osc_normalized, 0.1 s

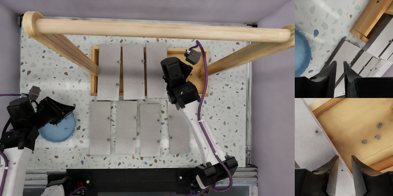R 487 -180 111, 53 -25 -81, -50 -86 -6, 22. L 345 266 102, 43 -32 -84, 55 -65 53, 15. Camera 378 -20 900, 1 -6 -100, -2 -100 5

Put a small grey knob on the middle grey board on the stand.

[-0.010, -0.084, -0.010, -0.090, -0.045, -0.152, 0.49, -0.065, 0.049, -0.029, 0.018, 0.102, 0.131, 0.67]
